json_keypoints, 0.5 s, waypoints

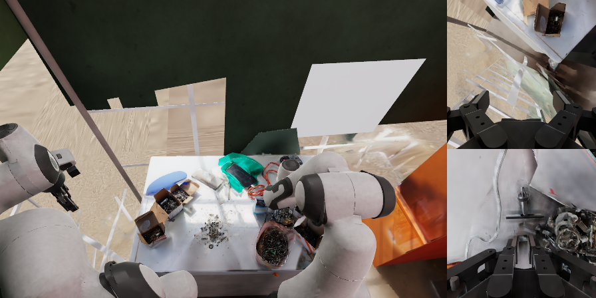R 455 -269 21, 0 -8 -100, -100 -2 0, 13. L 300 549 388, 0 0 -100, -77 -64 0, 85. Camera -90 60 1120, 63 -3 -77, -3 -100 2
{"right": {"points": [455.2, -259.2, 140.4, 471.6, -268.9, 20.8, 438.8, -269.7, 20.8]}, "left": {"points": [300.1, 549.1, 508.3, 259.3, 515.4, 388.5, 340.2, 582.2, 388.1]}}

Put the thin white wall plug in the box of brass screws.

{"right": {"points": [450.5, -240.9, 303.2, 460.5, -250.7, 183.6, 440.1, -251.2, 183.7]}, "left": {"points": [300.0, 549.0, 508.4, 259.3, 515.3, 388.6, 340.2, 582.1, 388.2]}}
